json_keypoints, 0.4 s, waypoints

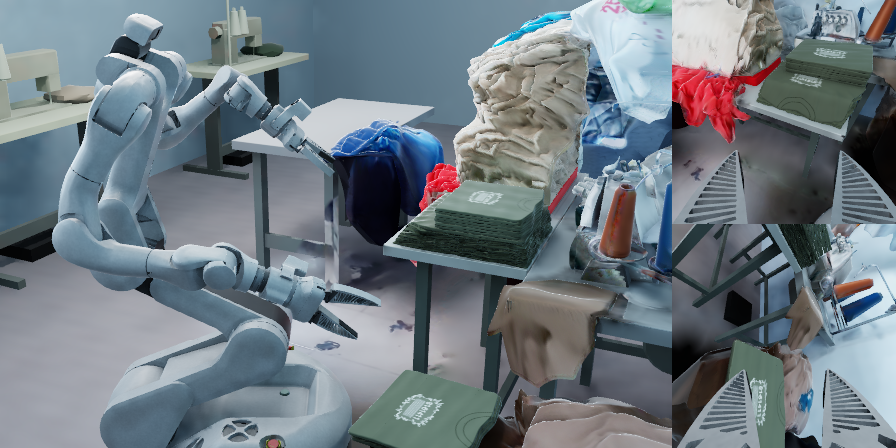R 367 -328 27, 89 13 -43, 45 -26 86, 99. L 278 353 182, 76 0 -65, 0 -100 -1, 119. Base. Camera 332 -1859 806, -2 94 -34, 100 2 0
{"right": {"points": [259.7, -343.9, 78.4, 340.3, -312.7, -23.9, 393.7, -343.6, 77.8]}, "left": {"points": [186.7, 352.3, 259.6, 277.7, 283.3, 181.0, 278.1, 422.3, 182.4]}, "base": [0.0, 0.0, 0.000]}

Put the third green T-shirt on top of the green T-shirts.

{"right": {"points": [259.3, -344.9, 78.3, 339.7, -313.6, -24.4, 393.4, -344.7, 77.9]}, "left": {"points": [187.6, 352.6, 259.9, 278.7, 284.1, 181.1, 278.5, 423.1, 182.5]}}
